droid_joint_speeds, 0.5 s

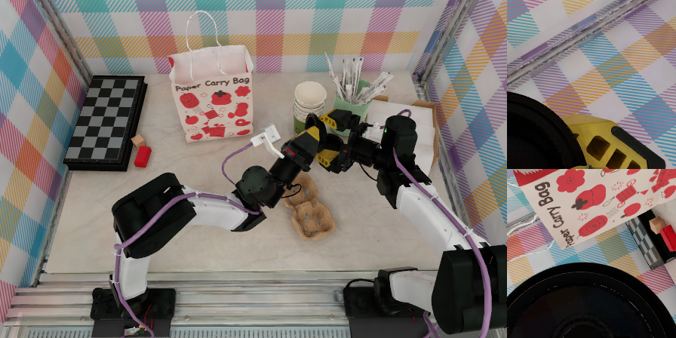R joints 6 68 39 12 -47 99, 334 -149 248, 58 79 -21, -41 6 -91, 80. L joints -60 112 58 75 -19 -56, 314 -125 290, 73 -60 33, -52 -17 84, 0. Camera -171 2 949, 51 1 -86, 0 -100 -1

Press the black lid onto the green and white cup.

[0.00, 0.00, 0.01, -0.02, 0.02, -0.01, 0.31, -0.01, 0.00, 0.00, -0.01, -0.03, 0.01, 1.00]
